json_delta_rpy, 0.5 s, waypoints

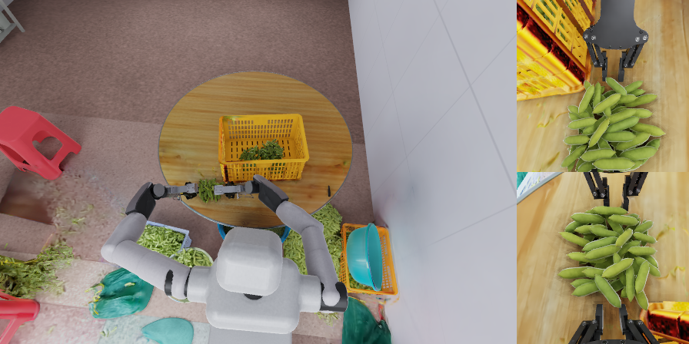R 517 199 22, 25 61 -75, 91 13 40, 18. L 503 346 24, 45 -52 -73, -89 -20 -41, 18. Camera -107 -1 1309, 51 2 -86, 9 -100 2

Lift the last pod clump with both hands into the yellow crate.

{"right": {"position": {"x": -1.4, "y": 10.8, "z": -0.6}, "grip": 0.25}, "left": {"position": {"x": -2.5, "y": -9.8, "z": -1.0}, "rotation": {"roll": 0.1, "pitch": 0.2, "yaw": -0.2}, "grip": 0.25}}
